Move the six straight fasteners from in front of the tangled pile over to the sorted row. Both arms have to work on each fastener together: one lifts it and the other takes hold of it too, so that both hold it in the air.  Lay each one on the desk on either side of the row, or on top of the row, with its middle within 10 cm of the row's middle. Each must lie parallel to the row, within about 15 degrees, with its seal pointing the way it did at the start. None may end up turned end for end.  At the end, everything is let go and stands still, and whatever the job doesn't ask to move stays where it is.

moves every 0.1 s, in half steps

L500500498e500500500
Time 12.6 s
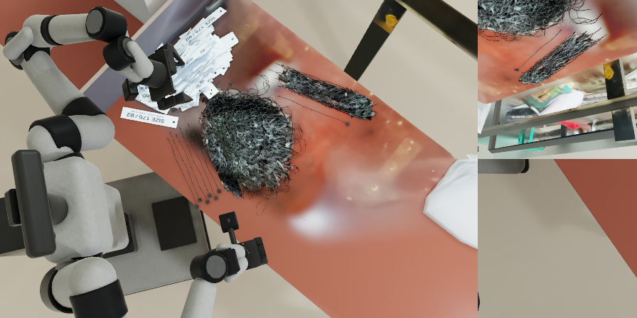C579 R499815245501600501597499525089e460729177 L469768346555582512477501597089e376763365

L503500497496500501500e504500501
L509502490489500502500e507500504
L514500483483500502500e511500507
L520498478477500501500e514498509
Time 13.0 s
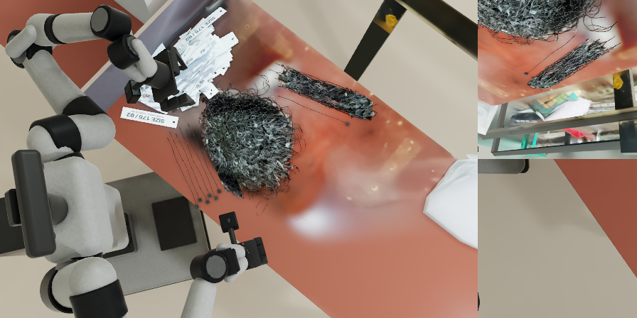C579 R499815245501600501597499525089e460729177 L471769343554584504477510597089e377763366

L523496473473500502500e518498510
L527494471469500503500e522496513
L531488466464500504500e525494514
L533486463461498507500e527492517
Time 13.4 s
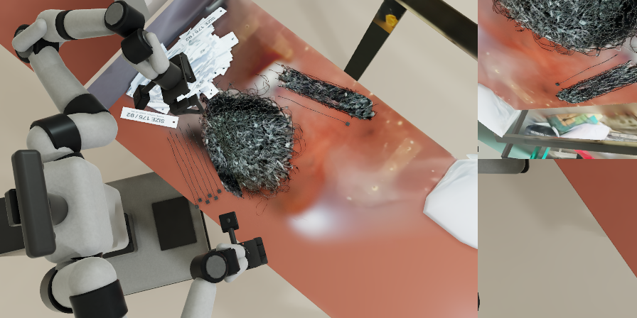C579 R499815245501600501597499525089e460729177 L477768337551584482476534591089e382763369

L536482461459496509500e529490517
L540478462457494508500e529488515
L542476463455494508500e531488516
L544474463454492512500e531486516
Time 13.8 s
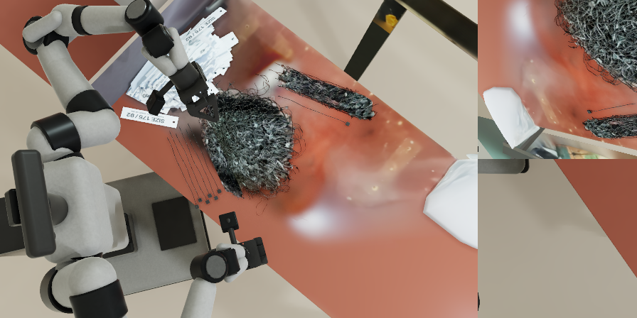C579 R499815245501600501597499525089e460729177 L485765328545578456468560573089e388760372

L547472468454490514500e533484516
L550472471454488514500e533480516
L553476475453484518500e532478514
L555480478456482521500e532476514
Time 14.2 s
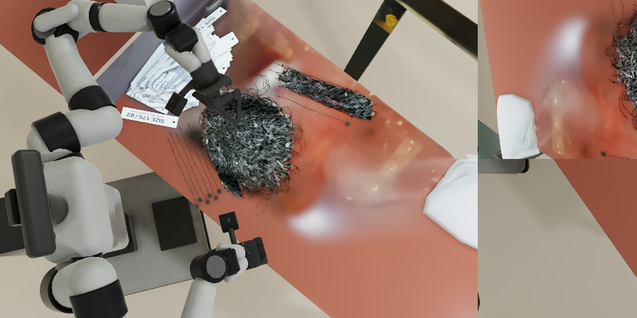C579 R499815245501600501597499525089e460729177 L496761322542564435452576543089e394757375

L555486484460480521500e532474512
L556490489462478522500e528472511
L555500494463474526500e527470508
L552510498467472527500e525470508
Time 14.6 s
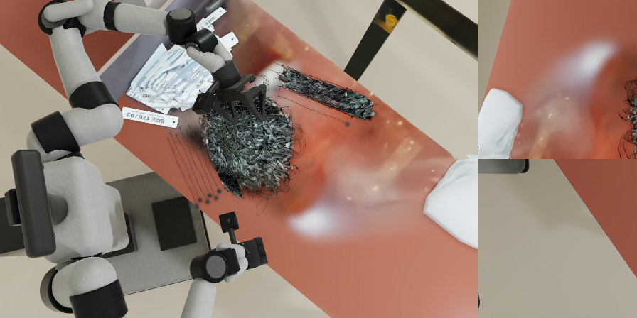C579 R499815245501600501597499525089e460729177 L507762320543551426432573510089e400752377

L549520501471472528500e523468505
L544530506474470531500e521468505
L538536513481468530500e518466502
L529546515484470531500e514466501
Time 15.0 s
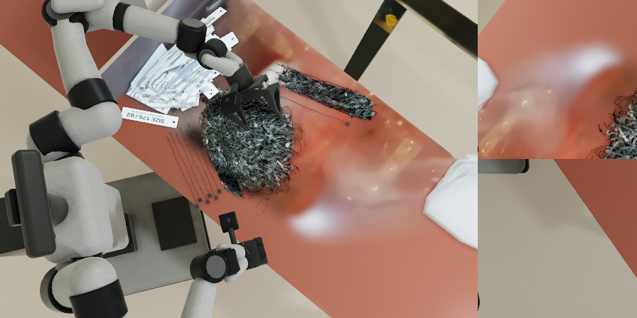C579 R499815245501600501597499525089e460729177 L515771322548548427418553480089e404746378

L518556519488470532500e512466501
L510558521493468531500e508468500
L501560523497468530500e505468497
L488568524499472533500e505468497
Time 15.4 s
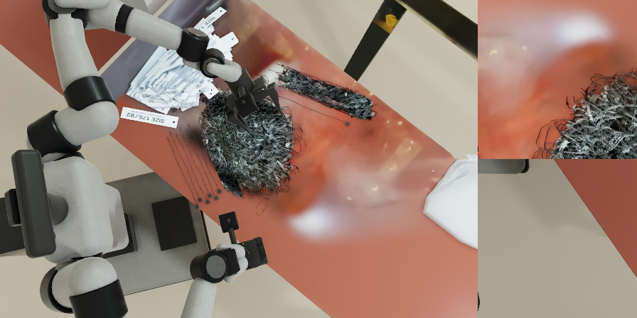C579 R499815245501600501597499525089e460729177 L516786326551557436414530458089e405740377

L480566526501474531500e503470497
L475560529504474528500e499472496
L469556526506476526500e499474496
L462558524506478526500e499476496
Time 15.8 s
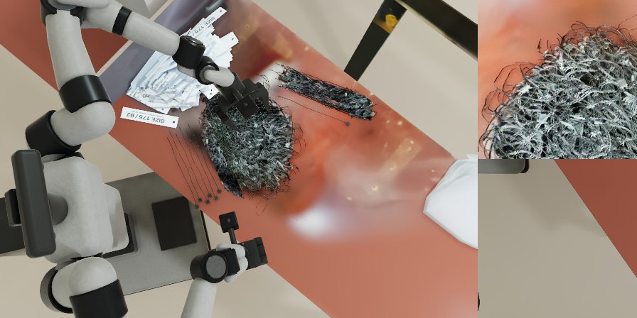C579 R499815245501600501597499525089e460729177 L509801331548569446419512442089e405735377

L462548524507480524500e497478495
L463540524508484520500e497480495
L464534522506486518500e497482495
L467530519507488516500e497486497
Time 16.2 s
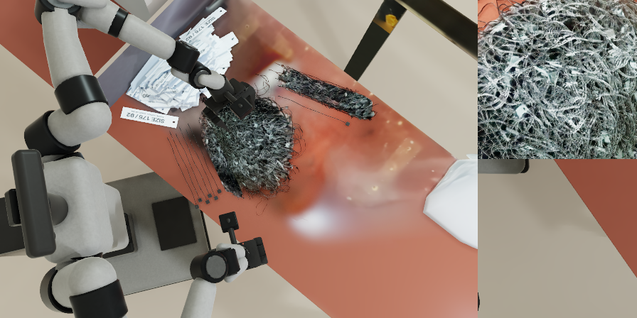C579 R499815245501600501597499525089e460729177 L501811335542579455425502433089e405732376

L474522514506492512500e497488497
L481512510504494507500e499490498
L490506508503496505500e499494498
Le500496500
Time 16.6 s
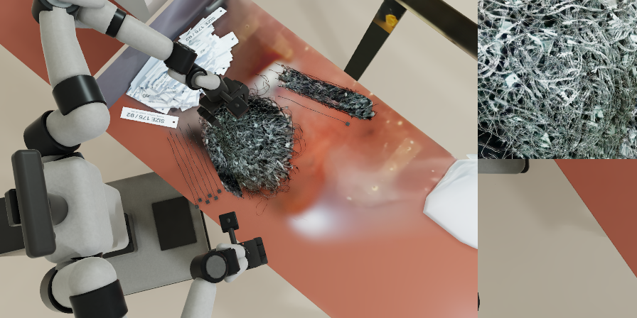C579 R499815245501600501597499525089e460729177 L497814337540582459428500431089e404730375

hold
hold
hold
hold
R489502512500498500466 L500498498498500500460
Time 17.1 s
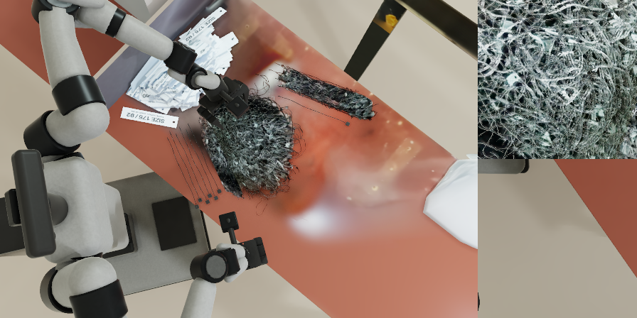C579 R499816245501600501597499525082e461729178 L497814337540582459428500430082e404730375

R480502522500498500466 L500500498500500500460
R458506548500496500480 L500500498500500500460
R446506565500492498500 L500500498500502500476
R426508587502490500500e553528554 L500500500500502500491
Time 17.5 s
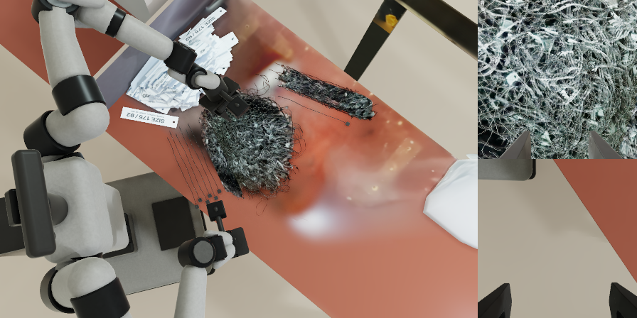C579 R490817253500600500596500527054e466734183 L497814337540582459428500430031e404730375

R424506595502490500500e563538572
R423506599500488500500
R422512597500488498500
R410530596501488502500
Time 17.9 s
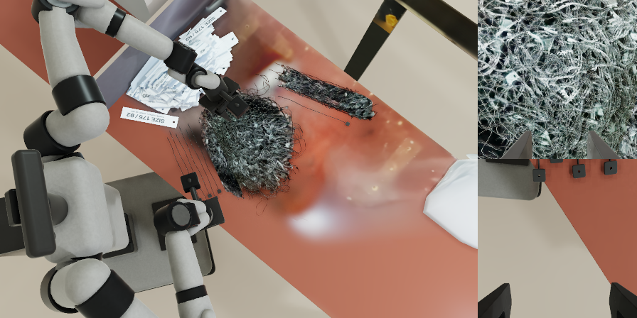C579 R474820272501600500594499533054e478746199 L497814337540582459428500430030e404730375

R414540595501488502500
R434542579500492500500
R447542570500492498500
R460534546500494500500
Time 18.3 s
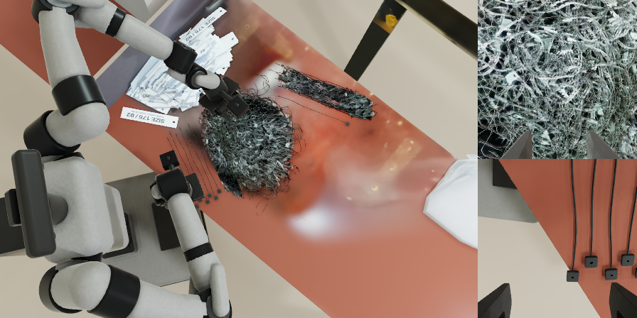C579 R462828287501600501593499538054e483757218 L497814338539582459428500431030e404730375

R467526527500494502500 Le503490495
R487514511 Le503490495
R496508501 L507492497
L509492496
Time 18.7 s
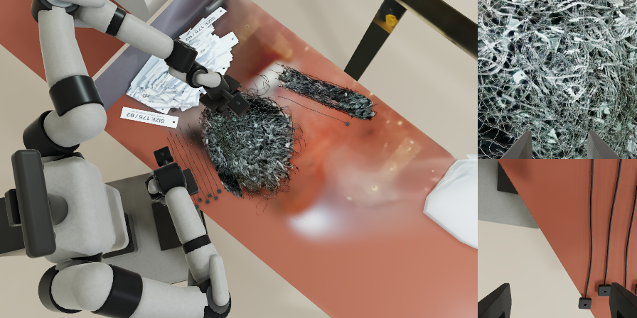C579 R459830289500600501592500539054e483760222 L498813339540582460428501430030e404729375

L495504495
L493506496
hold
hold
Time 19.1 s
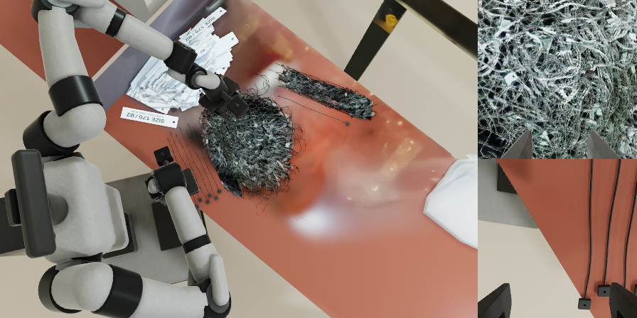C579 R459831289500600501592499539054e483760222 L497814337539582459428500431030e405729375

hold
hold
hold
hold
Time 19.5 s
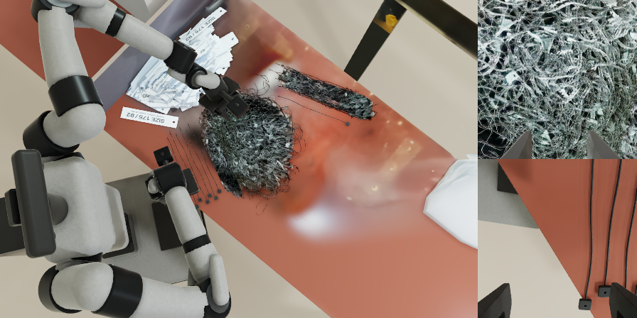C579 R459831289500600501592500539054e483760222 L497814338539582459428500431030e405728375

R512512494500502500461
R523524489500504500461
R538534488500506500475
R545538482500508500500e508452494
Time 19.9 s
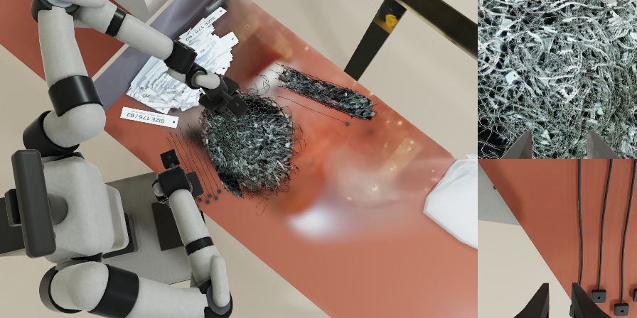C579 R463836287500600500593500538012e483756221 L497814338539582459428500431030e405728375

R532536487e504466499
R520528492
R504522501
R500518502
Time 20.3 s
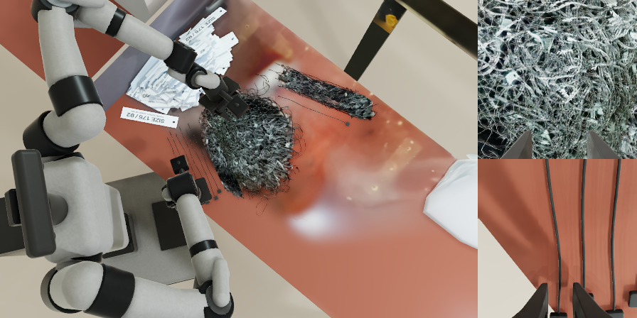C579 R468842285501600499593499536013e484753221 L497814338539582459428500431030e405728375

R496512507
R495508505
R495506503
R494508501
R494508501
R494508501
R494508501e501496504
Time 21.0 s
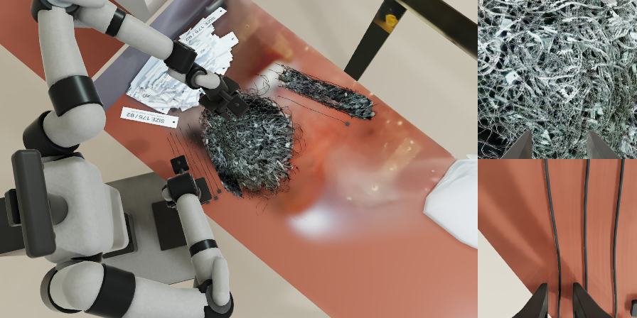C579 R468843285501600499593499536013e484753222 L497814338539582459428500431030e405728375

R494508501e501496504
R494508501
R492508500
R494508501
R494508501
R492508500
R492508500
R494508501501502502495
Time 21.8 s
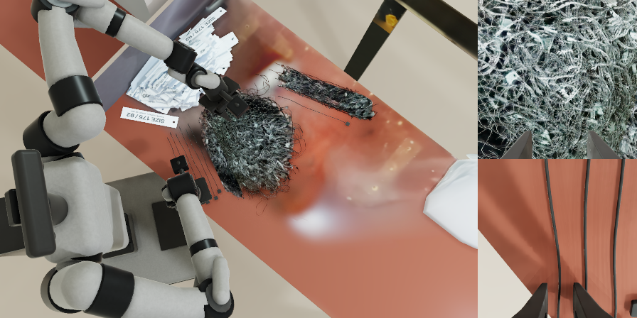C579 R467843285501600500593499536013e484752222 L497814338539582459428500431030e405728375

R494508501501502502495
R492506500501500502495
R492506498
R492506498501500502493
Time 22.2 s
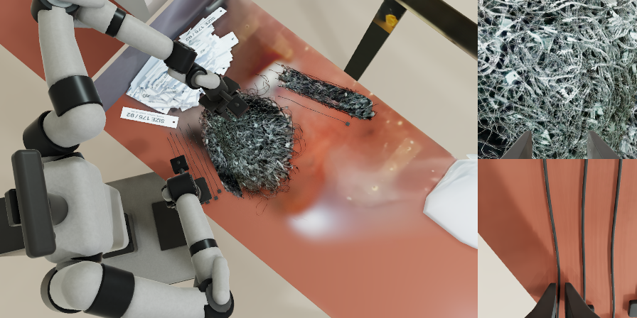C579 R468843285502600500593498536002e484753222 L497814338539582459428500431030e405728375

R488504497501500504495
R488502499
R488502499
R490502500
R490488500 L500500498
R488472499 L500498498
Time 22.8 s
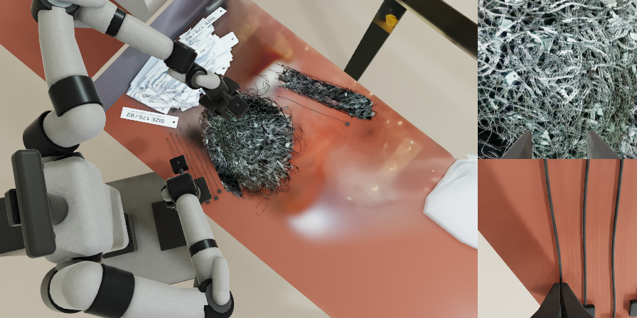C579 R467843285501600500593499536001e484751222 L497814337539582459428500431030e405728375

R501438502 L500496498
R521414505 L500494500
R563410519500492498500e506378510 L500494500
R589422525500484500500e497354520 L498494500
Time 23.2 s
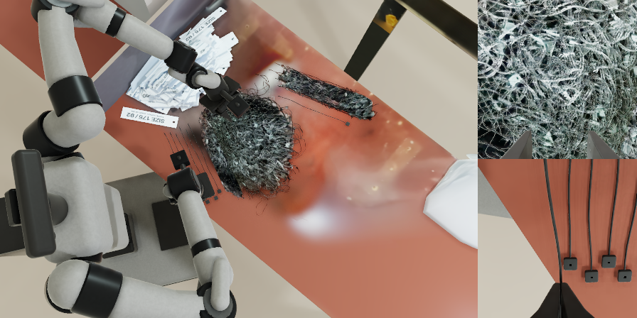C579 R472828287497600499592503540001e485738222 L497813338540582459428501431030e405728375

R623440537502482492500 L498494500
R624460539501482494500 L499494498
R620476540500480498500 L498496500
R618480540500480500500
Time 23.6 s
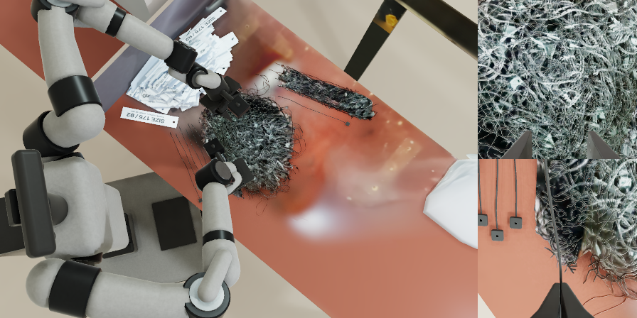C579 R498821294500600500586500551001e483721228 L498812337540582459428501431030e405728374

R616482542500480500500
R613482545502480500500 L496500499
R599482544502482500500
R583484540502486500500 Le501488496
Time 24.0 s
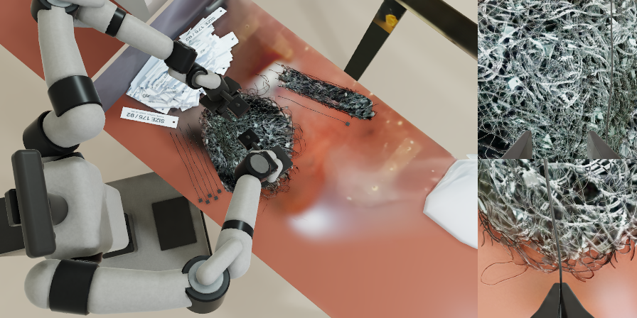C579 R522818301501600499579500561001e483721235 L497813337539582459428500431030e405728374

R551492528501488502500e508524520 Le501488494
R534494522501492502500e505520514 L507496504
R511500513 L510492494
R500500508 L497504495
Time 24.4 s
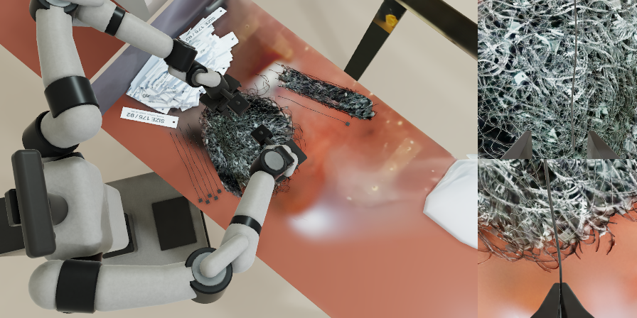C579 R528818303501600499577500564001e484725238 L497812338540582460428501430030e405726374

R494496507 L497504495
R496496507
R497496505
R496496507
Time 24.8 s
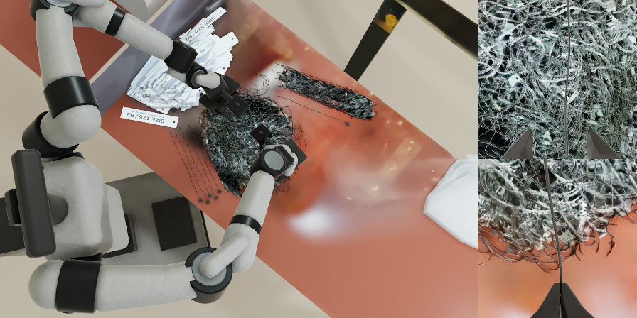C579 R528818304500600499577500564001e484725238 L497812337540582459428500431030e405726374

R499496506
R497498503
hold
hold
L504510493498500500486
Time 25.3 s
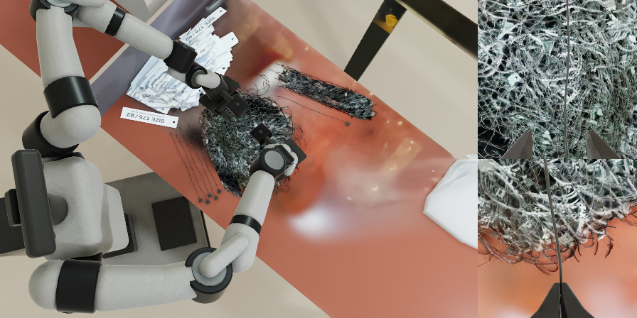C579 R528818304500600499576500564001e484725238 L497813337540582459428500431026e405727374

L508518485498500500486
L511526480500500500494
L509532479
L505526489
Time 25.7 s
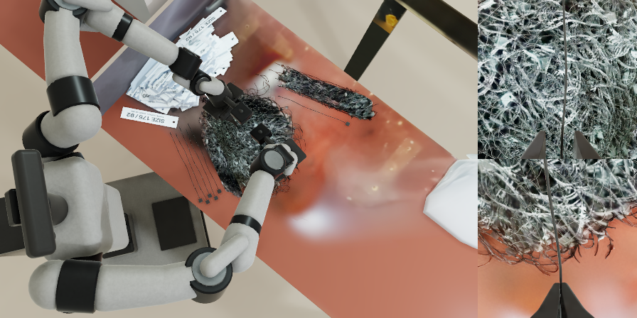C579 R528818304500600499576500565001e484725238 L500816333540581458428500431015e408731374

L501518494
L501510502502498500484
L499506504502498500484
L497504503
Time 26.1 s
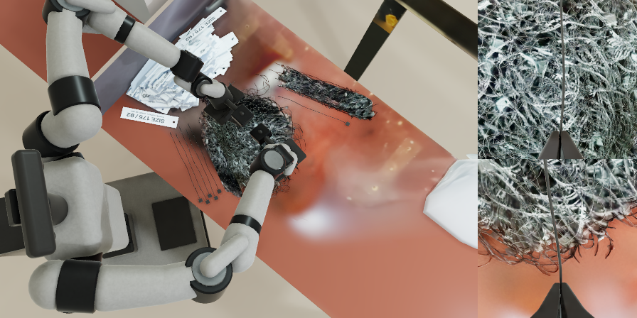C579 R528818304500600499576500565001e484725238 L500818333540581458428500431001e409733374

L499504504
L499504504
L497504503
L499504504
L499504504
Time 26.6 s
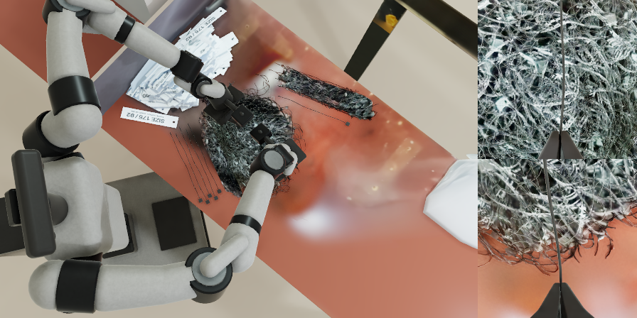C579 R528818304500600499576500565001e484725238 L500818332540581458428500431001e409733374

L497504503
L497502503
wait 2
R502498500500500500514
R502498500500500500512
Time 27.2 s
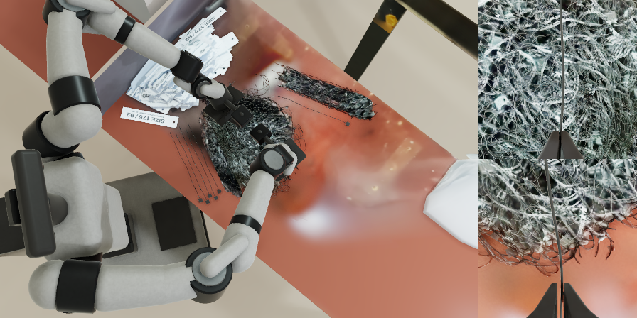C579 R528818304500600499576500565007e484725238 L500818333540582459428500430001e409733374

R500500500500500500508
R502500499 L502498499
L503498497
hold
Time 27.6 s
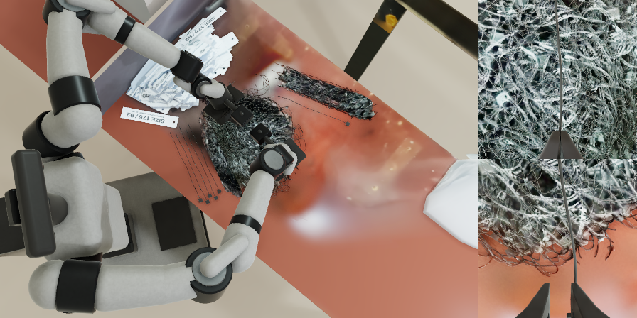C579 R528818304500600499576500565011e484725238 L500819333540582459429500430001e409733374

R496492499500500500519
R492482498500502500519
R463480491500506500510 L512498511
R439484480500510500500 L524500522500496500499
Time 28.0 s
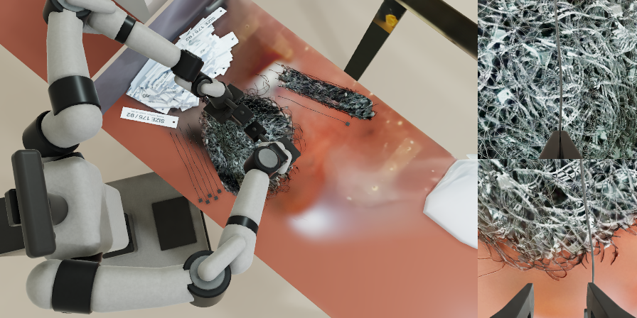C579 R522814305499600501577500564029e484722236 L501819335540582460429500430001e409733374

R414494472499512498500 L550500542500490500499
R500500500500500500500 L500500500500500500499
R500500500500500500500 L500500500500500500499
R523496497502508492500 L488504489
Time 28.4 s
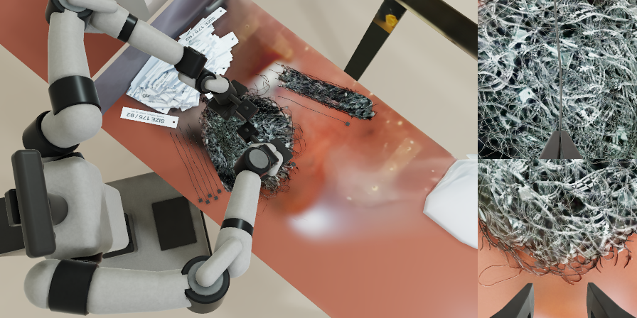C579 R518813304500600501578499562029e483720234 L503819338541582461430501428001e410734374

R491500496 L502506511
hold
L501500494
R501502496 L501500494
R501502496 L499498494
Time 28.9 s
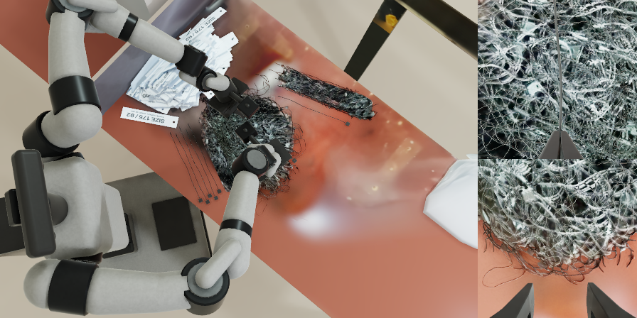C579 R518813304501600502579498561029e483720233 L503819339541583461431501428001e410734374

L499500496
hold
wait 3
R490500489 L510500509500498500499
R478500480 L523500518500496500499
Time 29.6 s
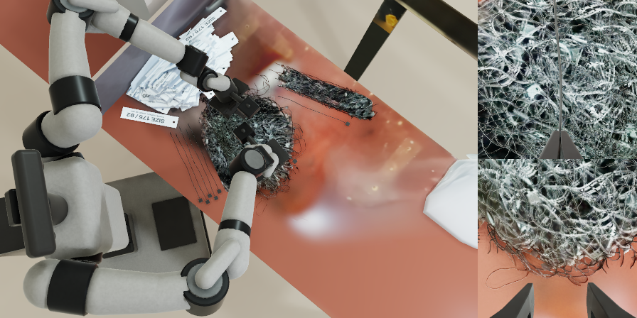C579 R516813303501600502579498562029e483719232 L504819339541583461431500428001e411735374

R455502463 L544502539500490500499
R442502449 L559504555500486502499
R415504451500508500500 L577504567500484500499
R403504459500514500500 L586506570500484500499
